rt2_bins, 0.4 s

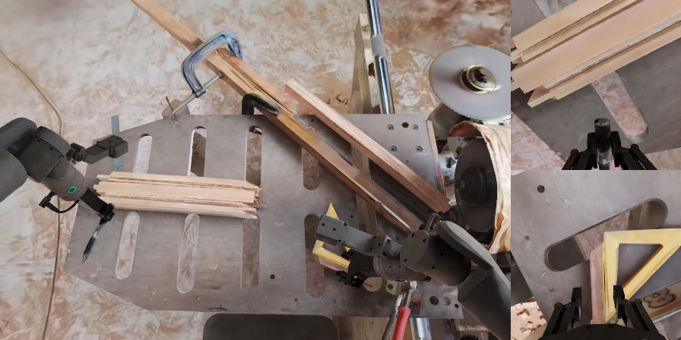R 283 -155 75, 14 33 -93, 92 -39 0, 35. L 385 367 89, -7 -3 -100, -44 -89 6, 15. Camera 140 -3 863, 42 4 -91, 2 -100 -4

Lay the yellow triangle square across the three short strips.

0 128 127 96 128 128 128 134 140 110 147 98 89 143 255
